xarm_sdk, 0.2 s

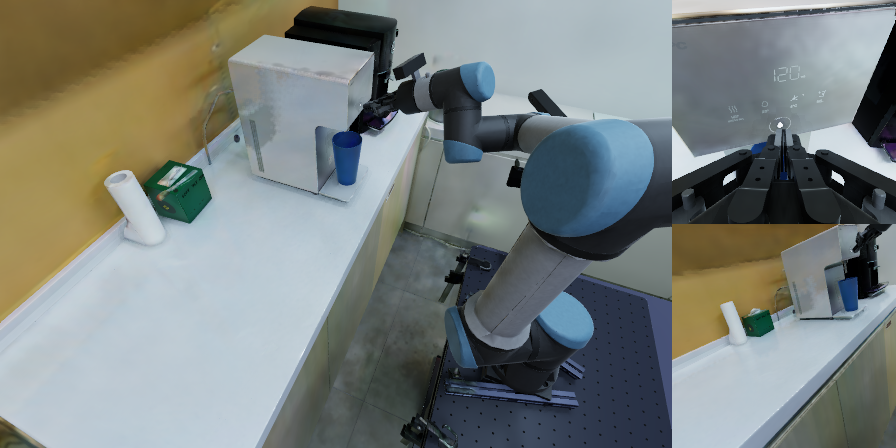R 514 -324 288, 84 -23 -49, -26 -96 0, 1. Camera 258 482 753, 27 -62 -73, -92 -40 0
arm.set_servo_cartesian([513.7, -323.8, 288.1, 180.0, -60.6, -15.2])
arm.set_gripper_position(13)

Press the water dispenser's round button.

arm.set_servo_cartesian([515.9, -324.6, 289.2, 180.0, -60.6, -15.2])
arm.set_gripper_position(0)
